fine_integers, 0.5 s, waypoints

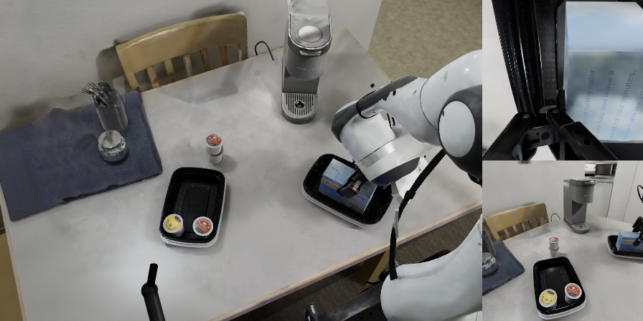R 421 -126 71, 29 18 -94, -50 86 1, 61. Camera -49 413 1159, 50 -25 -83, -45 -89 0
42058,-12614,7076,-7291,27052,1411,6126

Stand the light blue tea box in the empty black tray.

42211,-12829,6822,-7298,27048,1281,6140
